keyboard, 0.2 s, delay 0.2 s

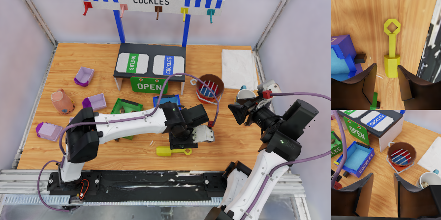R 249 594 333, -53 21 82, 84 0 54, 36. L 63 770 251, 29 96 0, -1 0 -100, 39. Camera 855, 1 89 46, 100 -2 0

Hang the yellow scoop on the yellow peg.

R> x1 L> d2
